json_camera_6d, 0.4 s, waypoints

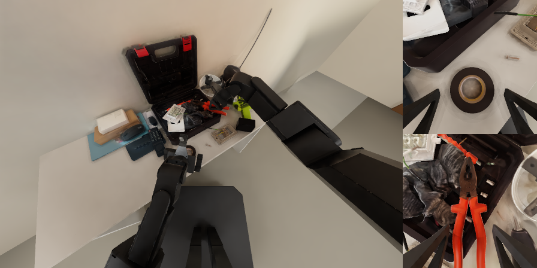R 62 -156 578, -45 23 86, 43 -79 44, 65. L -63 87 490, 12 -18 98, 98 17 -9, 99. Base. Camera 502, 0 -50 -87
{"right": {"position": [0.062, -0.156, 0.578], "rotation": [-0.782, -0.567, -0.260, 0.429, -0.791, 0.436], "gripper": 0.065}, "left": {"position": [-0.063, 0.087, 0.490], "rotation": [0.147, -0.970, -0.194, 0.981, 0.168, -0.094], "gripper": 0.099}, "base": [0.000, 0.000, 0.000]}

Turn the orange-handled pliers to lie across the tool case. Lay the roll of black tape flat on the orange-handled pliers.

{"right": {"position": [0.062, -0.153, 0.594], "rotation": [-0.782, -0.567, -0.259, 0.433, -0.793, 0.429], "gripper": 0.066}, "left": {"position": [-0.063, 0.094, 0.507], "rotation": [0.141, -0.972, -0.190, 0.982, 0.161, -0.095], "gripper": 0.099}, "base": [0.000, 0.000, 0.000]}
